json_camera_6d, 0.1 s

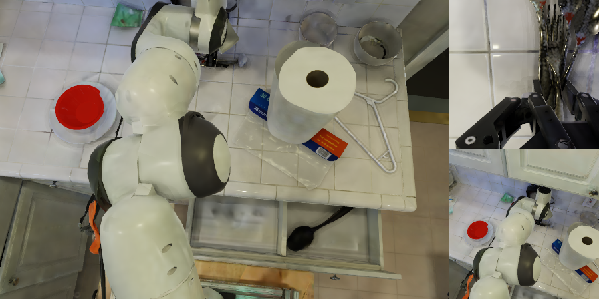R -39 -293 957, -1 26 97, 9 -96 26, 29. Camera 860, 0 -26 -97
{"arm": {"position": [-0.039, -0.293, 0.957], "rotation": [-0.996, -0.087, 0.012, 0.088, -0.962, 0.260], "gripper": 0.029}}

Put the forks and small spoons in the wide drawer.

{"arm": {"position": [-0.038, -0.290, 0.962], "rotation": [-0.996, -0.085, 0.023, 0.088, -0.961, 0.263], "gripper": 0.000}}
